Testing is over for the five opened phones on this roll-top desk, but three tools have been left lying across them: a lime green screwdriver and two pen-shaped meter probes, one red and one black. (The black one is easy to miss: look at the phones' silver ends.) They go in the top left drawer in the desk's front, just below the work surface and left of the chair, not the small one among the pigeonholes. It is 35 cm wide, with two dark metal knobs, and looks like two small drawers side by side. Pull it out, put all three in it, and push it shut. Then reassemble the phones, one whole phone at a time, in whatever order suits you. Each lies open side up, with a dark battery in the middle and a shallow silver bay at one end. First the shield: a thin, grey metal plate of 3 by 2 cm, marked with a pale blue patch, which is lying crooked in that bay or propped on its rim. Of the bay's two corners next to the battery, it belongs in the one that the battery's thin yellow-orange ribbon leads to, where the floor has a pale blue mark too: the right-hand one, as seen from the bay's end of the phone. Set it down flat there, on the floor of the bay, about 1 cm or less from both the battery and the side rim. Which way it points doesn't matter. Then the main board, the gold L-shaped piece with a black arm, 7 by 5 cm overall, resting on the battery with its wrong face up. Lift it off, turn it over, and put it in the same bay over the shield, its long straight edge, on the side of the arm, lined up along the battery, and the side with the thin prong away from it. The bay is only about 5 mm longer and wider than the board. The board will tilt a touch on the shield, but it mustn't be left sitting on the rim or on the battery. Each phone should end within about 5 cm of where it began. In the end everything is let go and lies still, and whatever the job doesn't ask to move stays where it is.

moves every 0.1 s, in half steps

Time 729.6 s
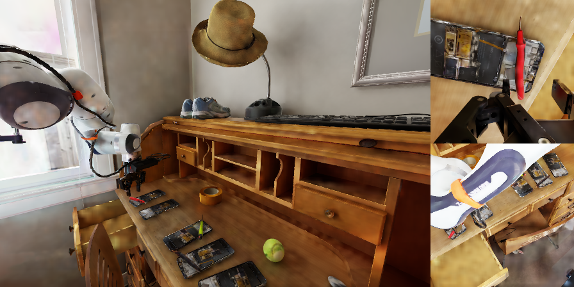C511 R396604459495600502454499411049e394487351

R525502512495492491500
R525502506495496491500
R524502502495498491500
R526502502495498491500
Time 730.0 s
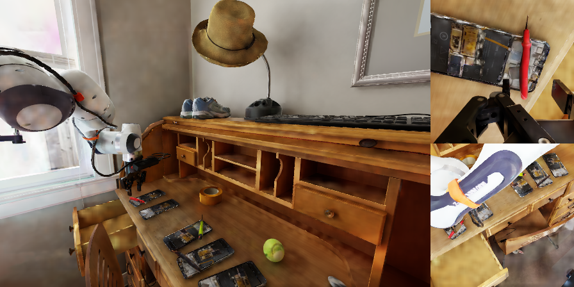C511 R397604460496600501456499410049e394488352

R522502501497500492500
R515500501498500494500
R509500501
R504500501
